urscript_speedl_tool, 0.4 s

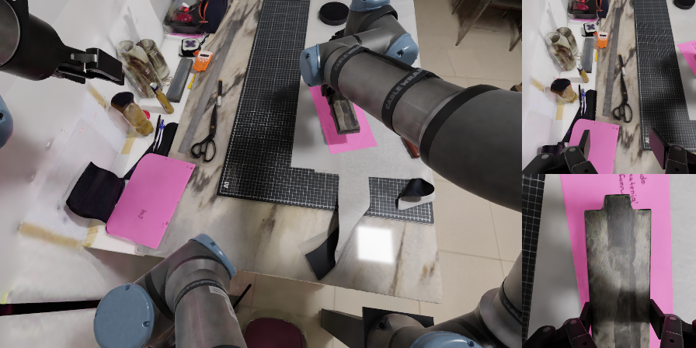R 204 670 551, 0 100 -2, 100 0 9, 65. L -292 326 335, 6 88 47, 99 0 -12, 69. Camera 742, -6 91 41, 100 6 0

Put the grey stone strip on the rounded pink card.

speedl(in_tool([0.000, 0.000, -0.004, 0.00, 0.00, 0.00]), a=5) # right
rq_move(182) # right
speedl(in_tool([0.000, 0.000, 0.000, 0.00, 0.00, 0.00]), a=5) # left
rq_move(52) # left
